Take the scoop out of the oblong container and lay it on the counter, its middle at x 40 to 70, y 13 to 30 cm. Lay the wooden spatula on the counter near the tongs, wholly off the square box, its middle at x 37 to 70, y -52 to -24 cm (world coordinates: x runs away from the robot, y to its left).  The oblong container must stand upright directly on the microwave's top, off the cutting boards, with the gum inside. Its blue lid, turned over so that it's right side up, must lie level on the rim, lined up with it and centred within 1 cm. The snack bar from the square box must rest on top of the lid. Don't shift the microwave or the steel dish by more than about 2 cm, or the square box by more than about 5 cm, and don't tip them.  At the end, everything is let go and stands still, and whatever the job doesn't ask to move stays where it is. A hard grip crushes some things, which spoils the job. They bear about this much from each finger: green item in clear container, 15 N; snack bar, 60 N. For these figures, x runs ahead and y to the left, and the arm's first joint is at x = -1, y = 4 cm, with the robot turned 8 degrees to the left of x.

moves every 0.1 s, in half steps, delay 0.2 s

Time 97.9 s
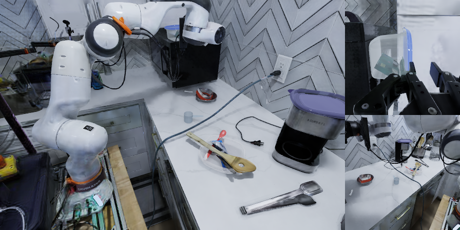C534 R510532526455498589501400498030e438529402

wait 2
R510500475
R522496451
R527502424493504502516
R524510404487506503516
R505510414487504503514
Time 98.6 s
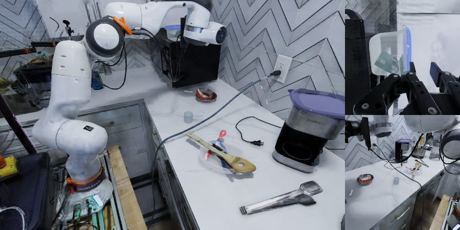C534 R514532524457498590502400498032e439529400

R490518407481508505500
R481528402475510508500
R478534403472514509500
R476538396471516510500
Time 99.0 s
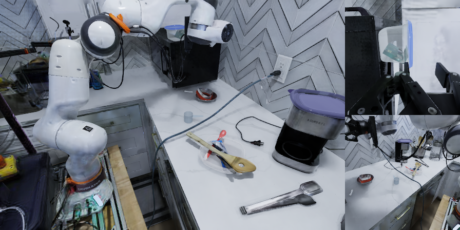C534 R518534513461507592502400508046e438525395

R474542392471518510500
R473544396473516511500
R470546394473516511500
R470550391472516513500
